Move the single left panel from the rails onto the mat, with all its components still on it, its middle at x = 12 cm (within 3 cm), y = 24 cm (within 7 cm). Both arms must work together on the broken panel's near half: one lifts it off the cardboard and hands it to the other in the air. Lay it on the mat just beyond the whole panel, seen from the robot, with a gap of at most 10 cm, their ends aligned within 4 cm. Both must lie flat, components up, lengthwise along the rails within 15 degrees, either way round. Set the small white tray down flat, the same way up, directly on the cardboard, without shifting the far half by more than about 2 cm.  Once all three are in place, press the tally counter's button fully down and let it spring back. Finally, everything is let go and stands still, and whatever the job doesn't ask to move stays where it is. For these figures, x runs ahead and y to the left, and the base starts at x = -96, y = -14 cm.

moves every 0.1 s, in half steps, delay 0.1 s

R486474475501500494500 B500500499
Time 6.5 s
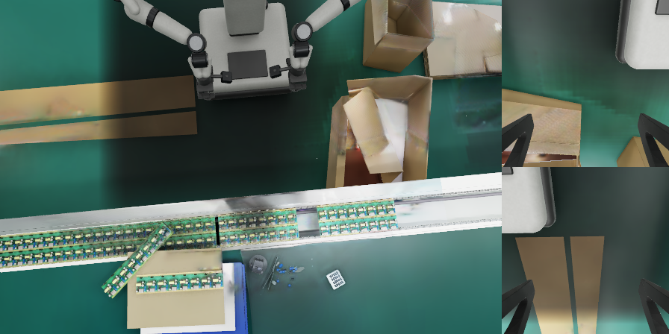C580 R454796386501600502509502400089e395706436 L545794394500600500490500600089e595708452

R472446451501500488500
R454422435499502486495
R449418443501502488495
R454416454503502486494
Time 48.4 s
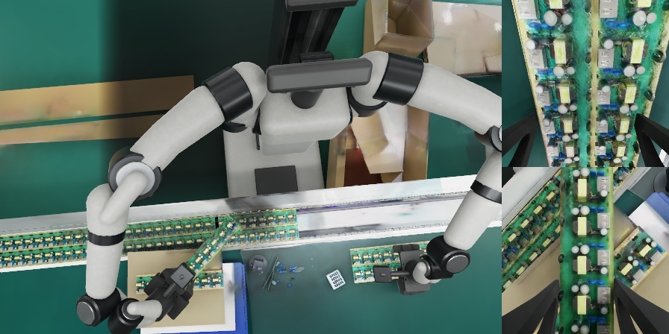C580 R457703214532588535575500433046e446631272 L607727216500600500492500600083e618630293

hold
L500490502
L500478502
L502462502
L502450502
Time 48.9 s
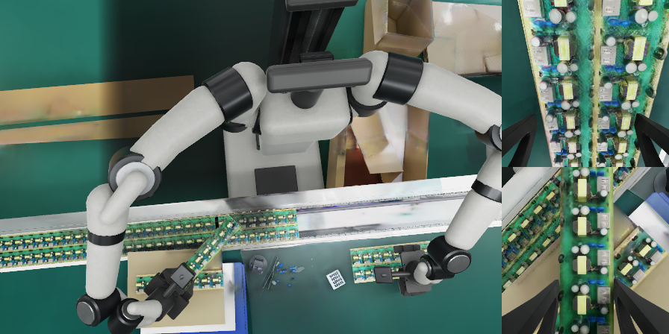C580 R457703214532588535575500433046e446631272 L608725216501600500492500600083e618629294

L500436502500498500484
L500428502500498500484
L500448500500498500492
L500476498
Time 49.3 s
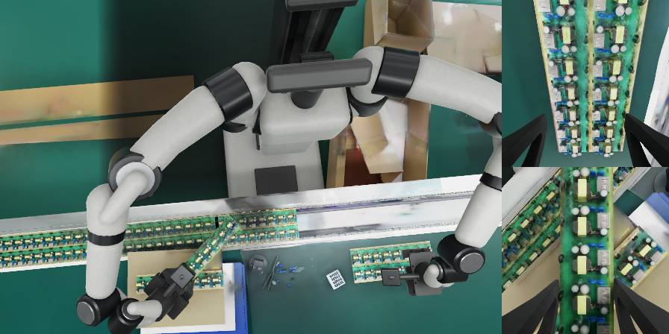C580 R457703214532588535575500433046e446631272 L609713216502600499492502600066e617625297

L498498504
L497500506
L497500506
L497500506
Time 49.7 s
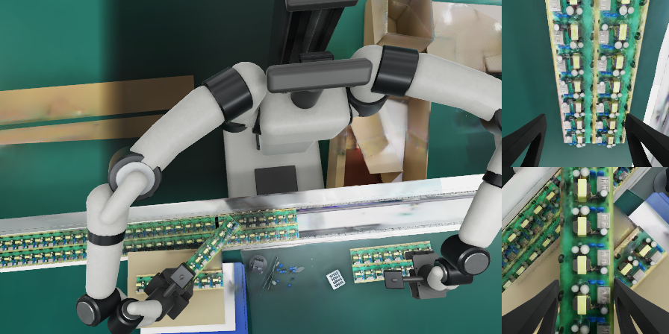C580 R457703214532588535575500433046e446631272 L608713216502600499492501600067e617624298

hold
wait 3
R504500496e500500498
R521498492500504496490e502498498
R544496484501510492490e504496498
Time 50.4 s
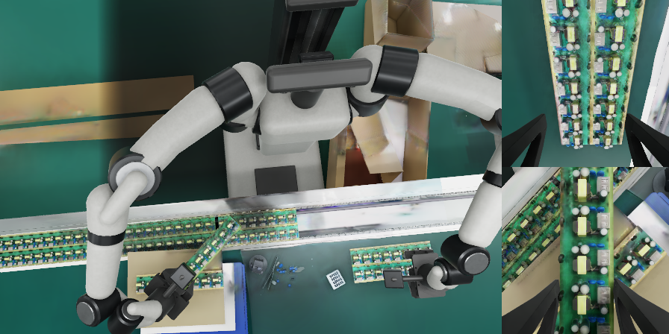C580 R457703214532588535574500432046e447631272 L608713216501600500491501600067e617624298

R568492478501514488490e506494499
R589488472501518486490e508490497
R603484467501520484490e510488497
R614482464501524484490e512488495
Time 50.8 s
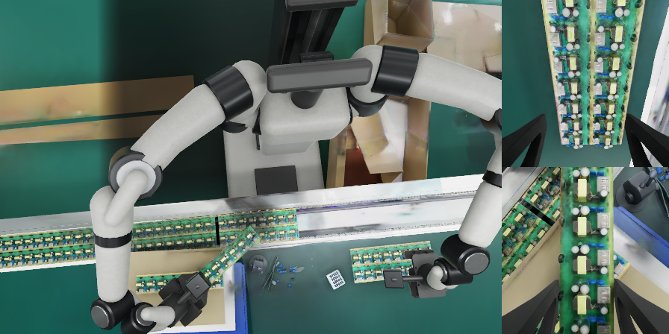C580 R475701208546583531562495422046e448629272 L608713216501600500491501600067e617624298

R622482467503526486490e514486495
R625482471503526488490e514484497
R625484475503526490490e516484497
R620486483503528492490e516484497
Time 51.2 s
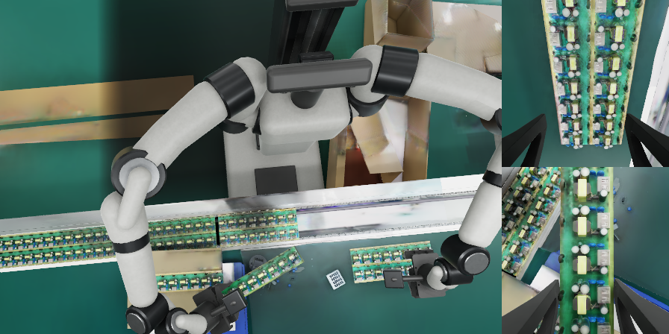C580 R498699203557579523544494411046e451626272 L608713216501600500491501600067e617624298

R611492490504528496490e516482499
R602496499504526500490e516482499
R594500507503526506490e516482499
R583504516501524508490e516482501
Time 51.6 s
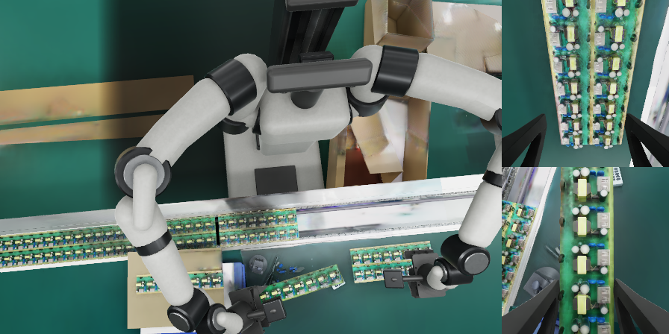C580 R514699202559579515528498404046e453624272 L608713216501600500491501600067e617624298

R570506520501520510490e516484501
R554510523501516514490e514486501
R542510524499514514490e514488501
R534508525497512512490e512488501
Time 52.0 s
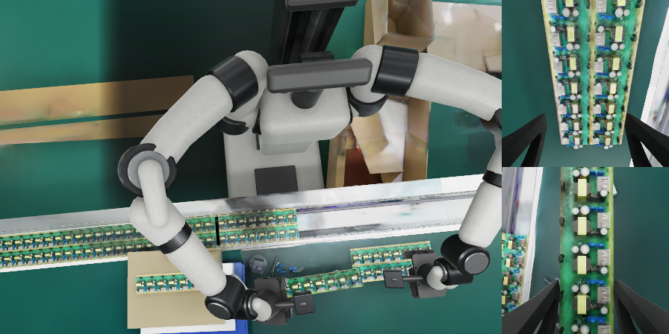C580 R525701207553585509515501401046e456621272 L608713216501600500491501600067e617624298

R524508522497510512490e510490501
R517508516499506510490e508494499
R513502509499502506490e506496499
R510498503e502498500
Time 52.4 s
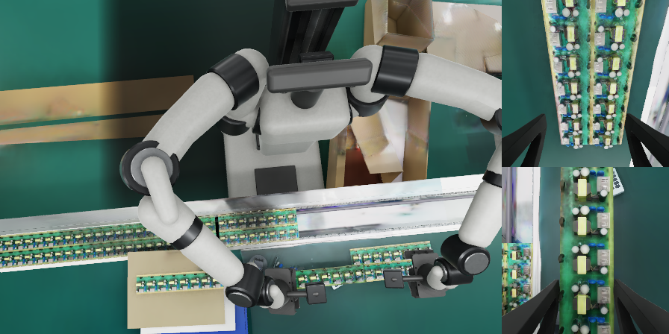C580 R528703210547588506510501400046e457619272 L608713216501600500491501600067e617624298

R506496501
R504498498
R504498498
R504498498
hold
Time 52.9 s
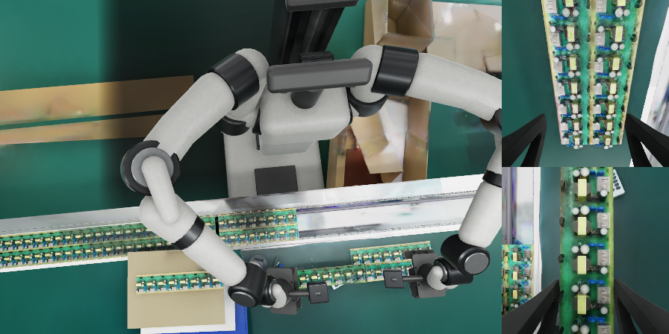C580 R529702210547588505510501400046e457619272 L608713216501600500491501600067e617624298

hold
L488494497500500504500e498498498
L459482490497500510500e492492495
L419468485496502518500e485484493
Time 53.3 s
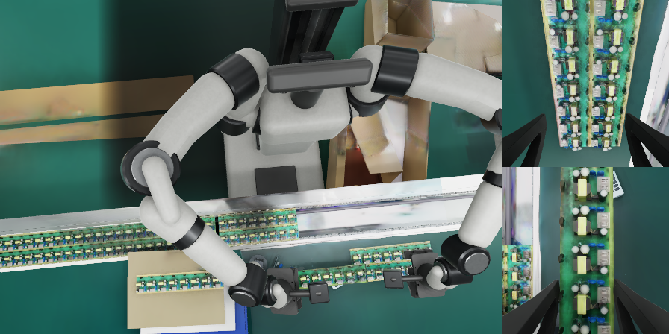C580 R529702210547588505510501400046e457619272 L606712217497600500490499599067e616623298

L386448478494502524500e475476490
L365440478493504528500e469470487
L365438486493504528500e467468489
L380444493496504522500e468470493
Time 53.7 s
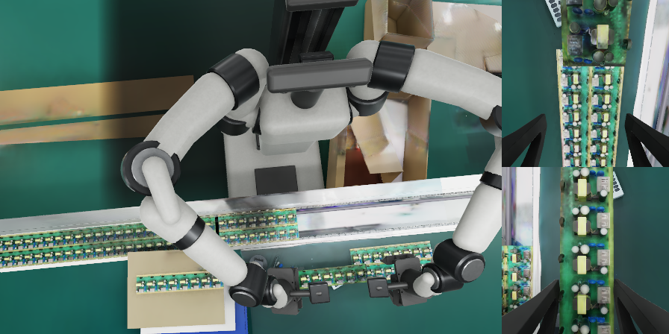C580 R529702210547588505510501401046e457619272 L579700214476597498490500600067e612619296

L404456499498502518500e472476493
L438472498497502510500e482484496
L476490498e492494499
L494500497
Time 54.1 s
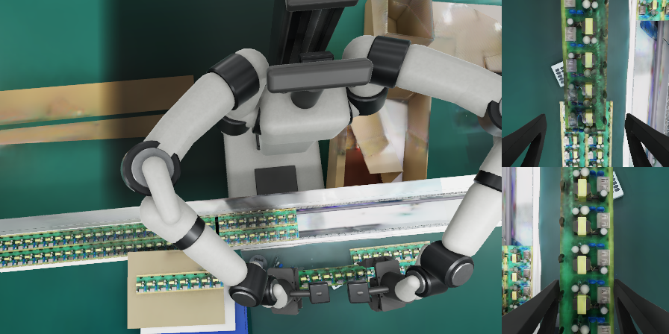C580 R529702210547588505510501401046e457619272 L568694214469595497491500600067e608616296

hold
hold
hold
hold
hold
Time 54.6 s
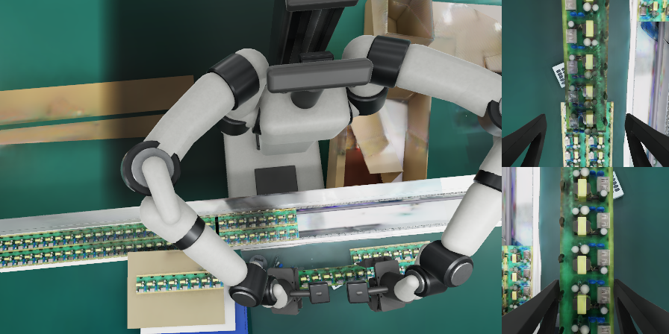C580 R529702210547588505510501400046e457619272 L568695214470595497491501600067e608615296

hold
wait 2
L494512501500500500494
L488524501500500500494
L482532502
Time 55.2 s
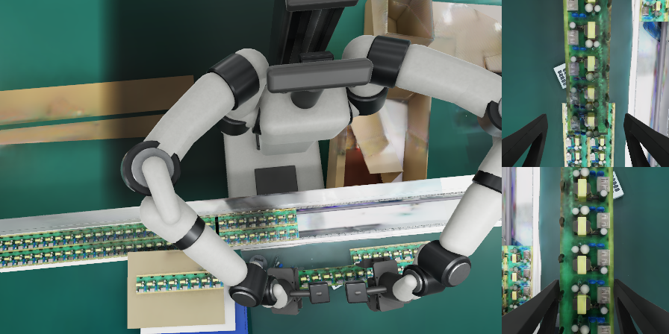C580 R529702210547588505510501400046e457619272 L567697214470595496491501600061e608616295

L484530503
L490520503
L496516502
L500516500
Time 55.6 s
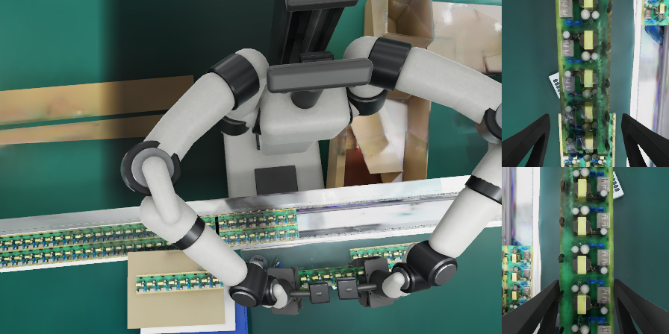C580 R529702210547588505510501400046e457619272 L565701214470595496491501600060e608617293

L500518500
L500512500
L500508500
L500508498
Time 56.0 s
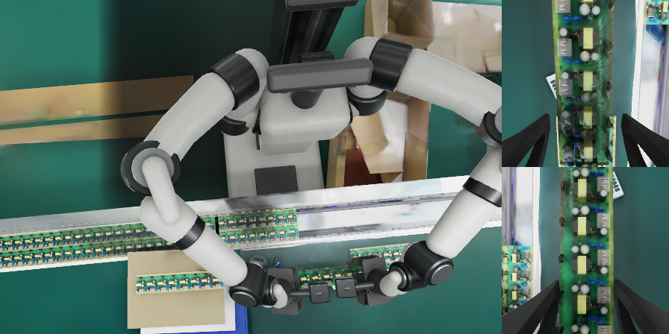C580 R529702210547588505510501400046e457619272 L565703214470595497491501600060e608618292

L500512500
L500510500
L500508500
L500508498
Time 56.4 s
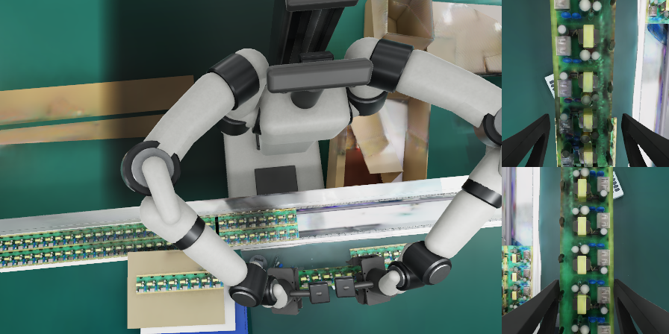C580 R529702210547588505510501400046e457619272 L565705214470595497491500600060e608618291

L500506498
hold
L500500498500500500460
L502500498500500500460
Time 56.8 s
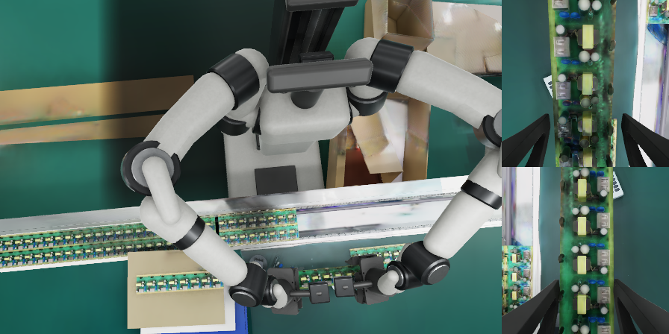C580 R529702210547588505510501401046e457619272 L565706214470595497491500600046e608619291

L500500500500500500460
L500500502500500500460
L500500500500500500460
L500500500500500500460
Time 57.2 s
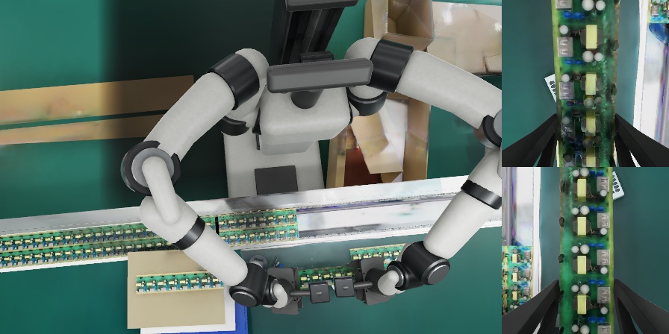C580 R529702210547588505510501401046e457619272 L565706214470595497490501600046e608619291

hold
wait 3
R500500500500500500515
R500500502500500500515
R500500500500500500514
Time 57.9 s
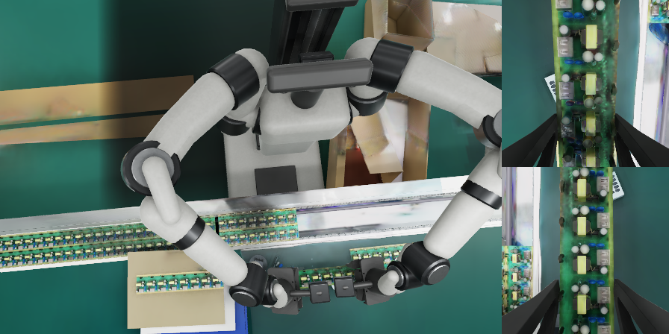C580 R529702210547588505510501401055e457619272 L565706214470595497490500600046e608619291

hold
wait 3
R500490502
R498478502
R490456499
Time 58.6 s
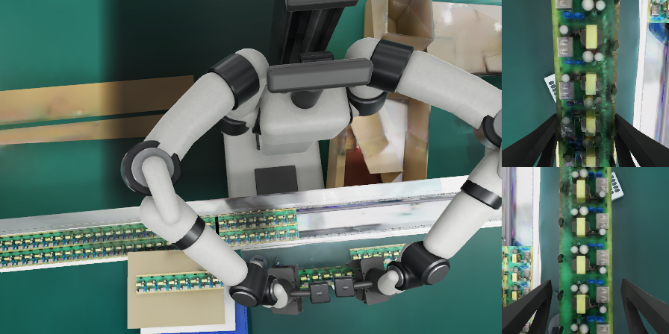C580 R529700210547588505510500401059e457618274 L565706214470595497490500600046e608619291

R480442500
R480458498
R488484499
R496498504
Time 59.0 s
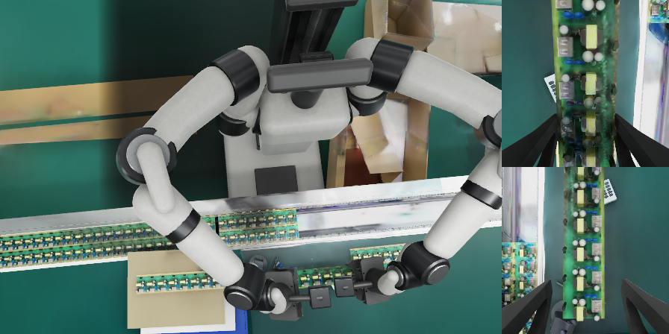C580 R527693210547588504511499401059e457616276 L565706214470595497490500600045e608619291

R498502504
R496502504
hold
hold
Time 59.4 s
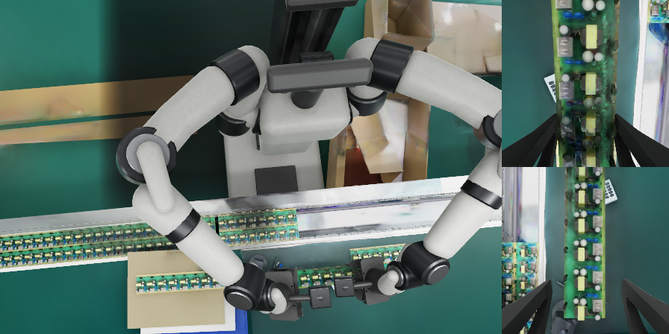C580 R527693210547588505511500401059e457616276 L565706214470595497490500600046e608619290

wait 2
L505500494e500502498
L516502481500500502490e503506492
L532504463497500506490e503514486
L551508444497498508490e504520478
L566510436495498506490e504526474
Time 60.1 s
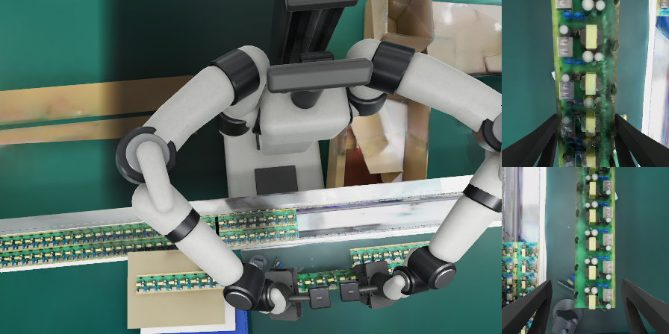C580 R527693210547588505511500401059e457616276 L571707208467594496490501600046e609621288

L580516435495498506490e505532470
L592522440e505536468
L607528448e505542466
L612534460e505544468
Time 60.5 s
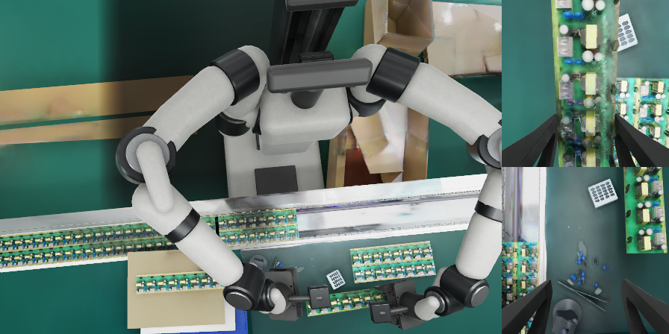C580 R527693210547588505510500401059e457616276 L590711196465594493489503599046e610628283

L615540476e505544470
L613542492502500496490e504544474
L604540504505502494490e502540476
L589536510504502496490e502538478
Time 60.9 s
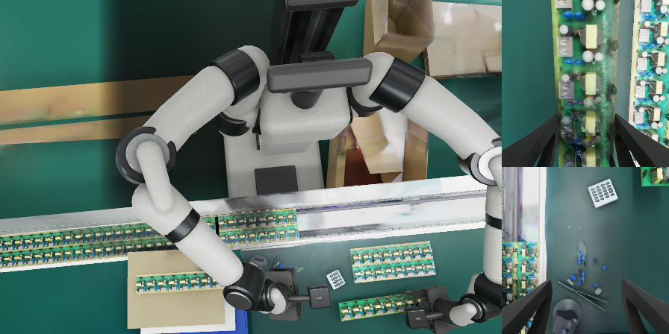C580 R527693210547588505510500401059e457616276 L616720194468595495489502599046e611637277

L575530515504502496490e502532482
L555524515e501524488
L529514509502502498490e499516492
L508504501e499506494
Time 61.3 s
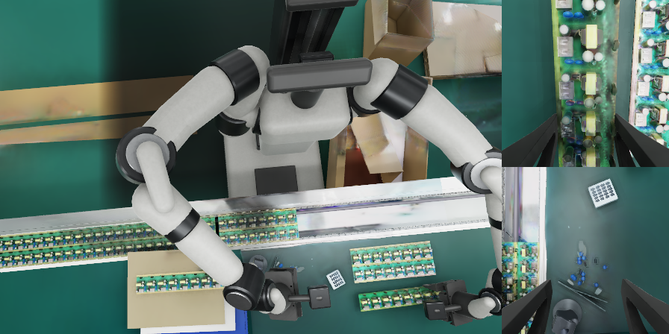C580 R527693210547588505510500401059e457616276 L626724197470595497489500599046e611641275

L496498496
L494496495
L498496498
L498496498
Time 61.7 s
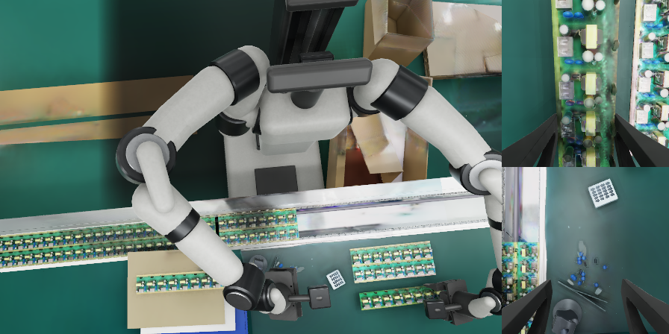C580 R527693210547588505510500401059e457616276 L626724197470595497490500600046e611642275

L498496498
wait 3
L500504500
L500510500
L500520500
L498526498
L498528500
L498524498
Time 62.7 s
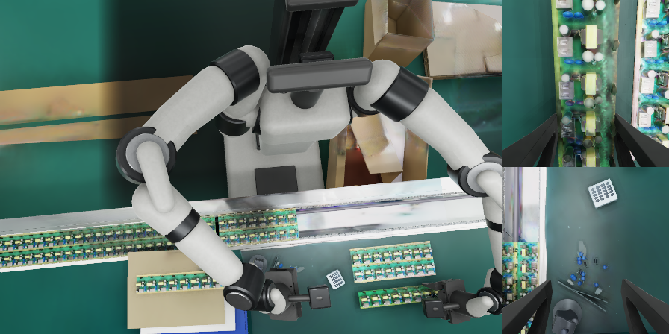C580 R527693210547588505510500401059e457616276 L626727197470595498491499600046e611643274

L500516498
L500512496
L498508496
L500506498
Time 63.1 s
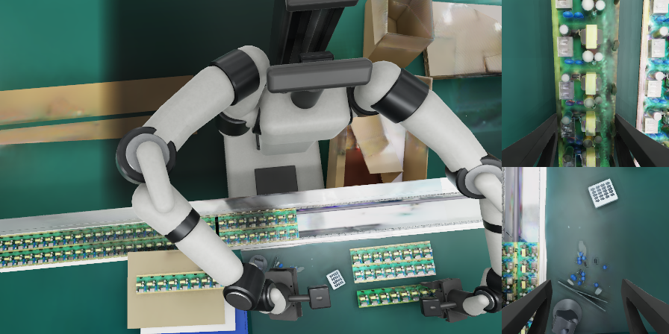C580 R527693210547588505510500401059e457616276 L626729197470595498491499600046e611644273

L498506500500500500514
L498506500500500500511
L498506500500500500510
L500506500
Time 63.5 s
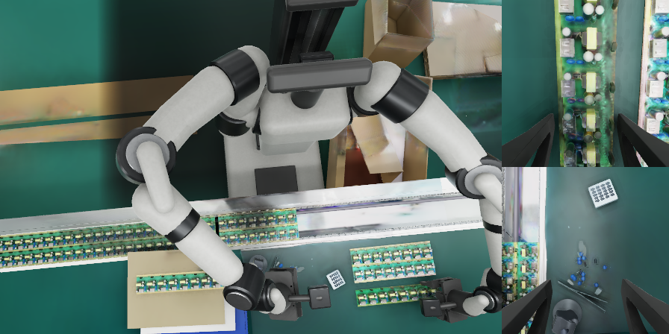C580 R527693210547588505511500401059e457616276 L626729196470595497491500600054e611644273

L500506500
L500506502
L498506504
L502492504
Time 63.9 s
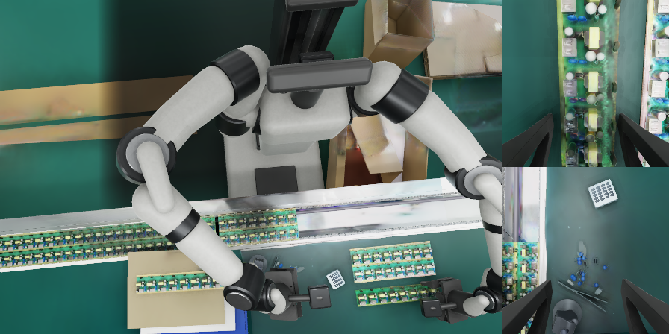C580 R527693210547588505511500401059e457616276 L626729196470595497491500600055e611644273

L502478500
L502456502
L502440504
L509426511
L512426517
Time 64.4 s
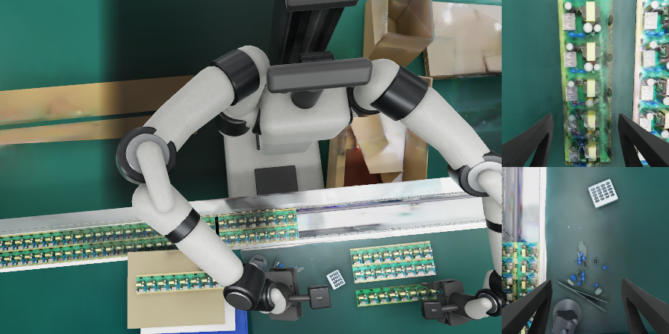C580 R527693210547588505511500401059e457616276 L624721196470595497492500600055e611640276

L510430527
L505430529
L508452521
L509474509
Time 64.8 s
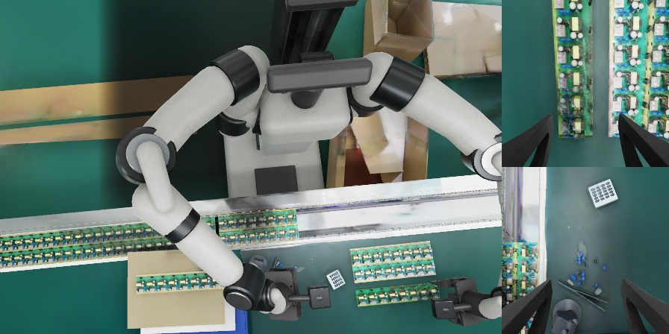C580 R527693210547588505511500401059e457616276 L625710200470595497492501600055e612633281

L505490507
L503496506
L503494506
L506494505
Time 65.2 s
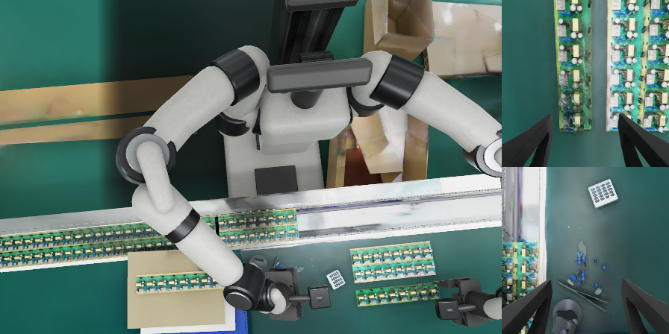C580 R527693210547588505511500401059e457616276 L625710200470595497491500600055e613632282

L506496505
L502498500
hold
hold
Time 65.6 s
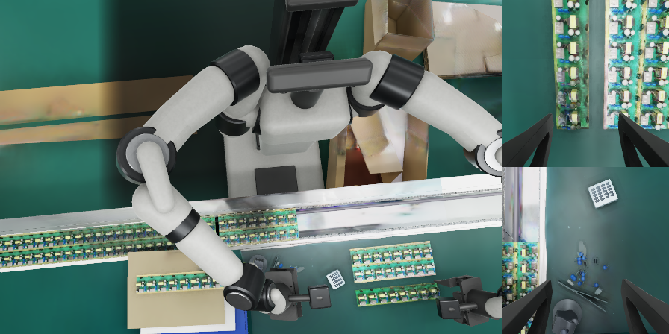C580 R527693210547588505511500401059e458616275 L625710201470595497491500600055e613632283

R504506498500498502500e505500494
R515520493499494510500e520504478
R530540485498486520500e544510456
R548558482497476530500e568516436
R570566480495470534500e589524430
R588568484493468533500e603530431
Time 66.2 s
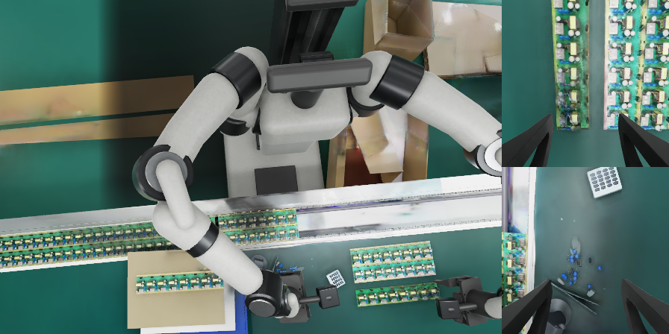C580 R535705205526596507524501403059e471620265 L625710201470595497491500600055e613632283

R599568489491468533500e612536438
R607560498489468529500e613540450
R608552504490470525500e608538464
R600542509490474519500e597536477
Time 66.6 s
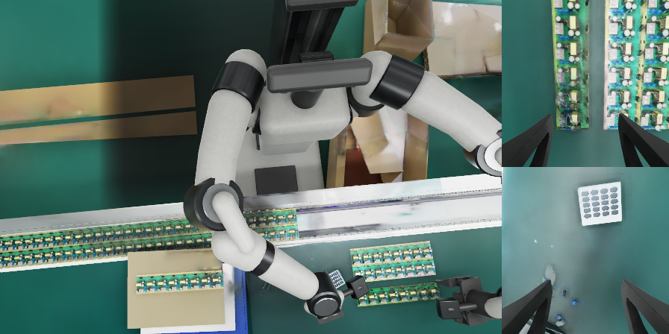C580 R553716204506600503542501409059e489626256 L625710201470595497491500600055e613632283

R583530512493480513500e576528487
R555516509495488508500e547518494
R526504504496496504500e520508498
R508500501
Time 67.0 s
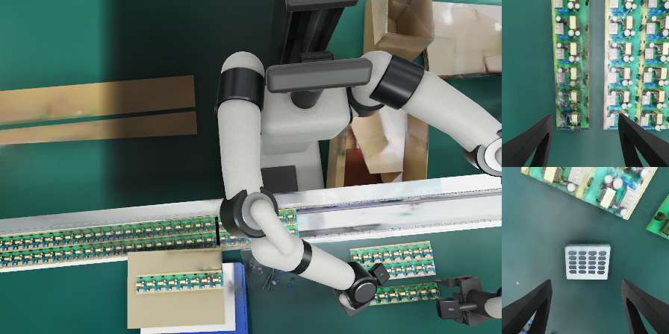C580 R562720206501600501549501413059e498630254 L625710201470595497491500600055e613632283

R502498496
R502498496
R504498498
R504496498
R502496496
hold
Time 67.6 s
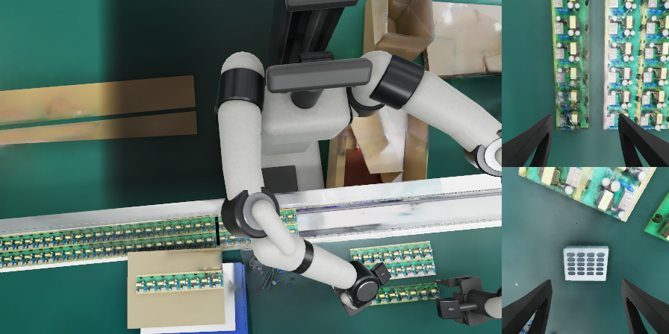C580 R562719205500600500548500412059e499630254 L625710201470595497491500600055e613632283

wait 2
R496518500
R490536499500502500500
R492542501
R492538501
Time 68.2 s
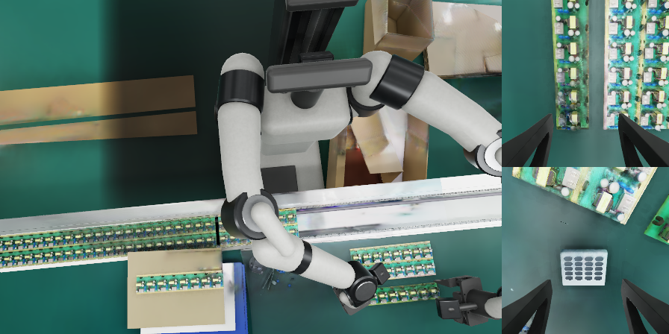C580 R561724205501600501548500412059e498632253 L625710201470595497491500600055e613632283

R496528500
R500524500
R498520500
R498516500
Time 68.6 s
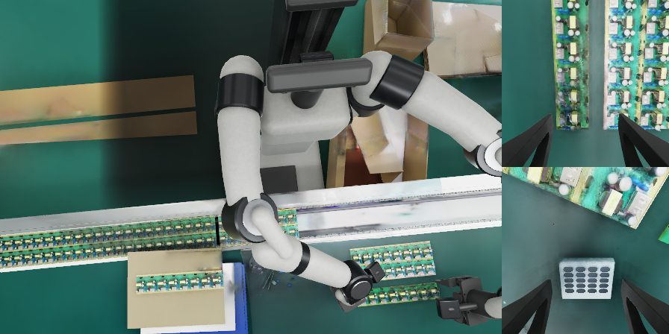C580 R562727206501600501548500412059e498634252 L625710201470595497491500600055e613632283

R496510500
R496508500
R496506500500500502460
R496506500500500502460
